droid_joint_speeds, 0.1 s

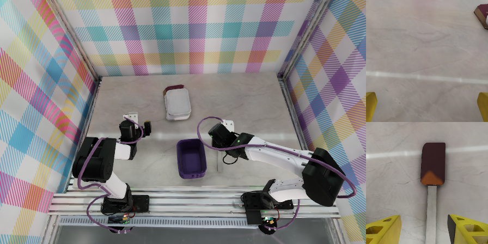R joints 48 76 44 -31 23 46, 250 -125 97, 56 5 -83, -4 -100 -8, 44. L joints -5 92 22 41 -6 -4, 381 288 57, 87 3 -50, 4 -100 1, 93. Camera -159 26 947, 52 2 -85, -1 -100 -4

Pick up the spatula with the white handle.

[0.04, 0.05, 0.03, -0.07, -0.01, 0.02, 0.55, 0.00, 0.00, 0.00, 0.00, 0.00, 0.00, 0.00]
